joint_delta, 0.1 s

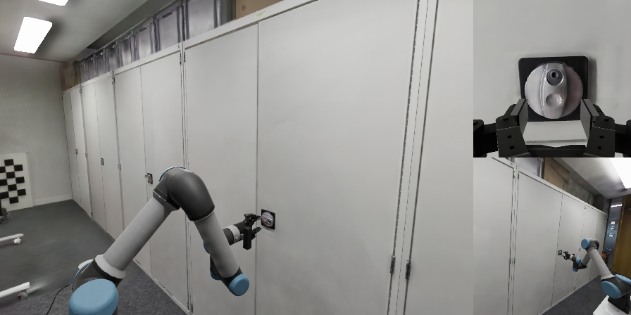R joints -193 -46 113 -247 -76 92, 716 29 242, 100 1 0, 0 4 -100, 48. Camera -153 -727 728, 69 71 -14, 72 -69 0

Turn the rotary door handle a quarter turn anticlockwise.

R511522438540491499501
